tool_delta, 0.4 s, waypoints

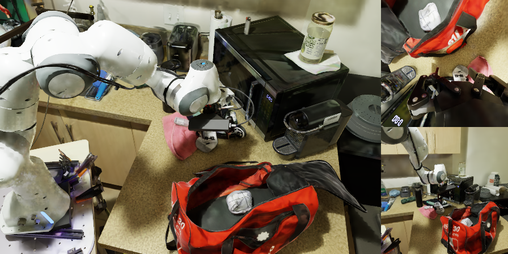R 99 891 770, 18 98 -1, -97 18 19, 89. Camera 1059, 0 73 68, 100 0 0

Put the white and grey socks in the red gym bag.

R376575528508492455500
